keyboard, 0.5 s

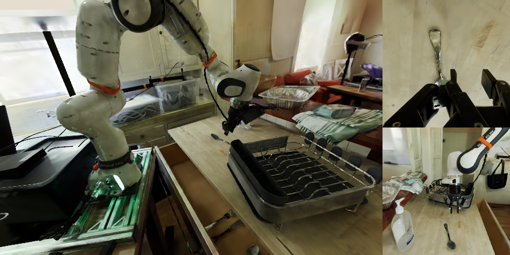R 157 401 743, -20 94 27, -79 1 -61, 38. Camera 514, -5 43 90, 99 11 0

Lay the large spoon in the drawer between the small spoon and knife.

> d9 f25 w18 q3
